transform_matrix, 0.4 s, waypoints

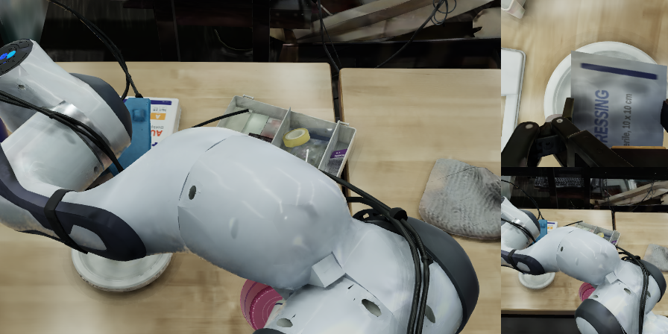R 592 175 72, -7 -23 -97, -96 29 0, 80. Camera -16 208 900, 60 -23 -77, -37 -93 -1
matrix: -0.281 -0.957 -0.069 0.592 -0.930 0.289 -0.227 0.175 0.237 0.001 -0.971 0.072; gripper: 0.080

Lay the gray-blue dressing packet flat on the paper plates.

matrix: -0.322 -0.944 -0.071 0.593 -0.924 0.330 -0.195 0.179 0.208 0.003 -0.978 0.024; gripper: 0.062
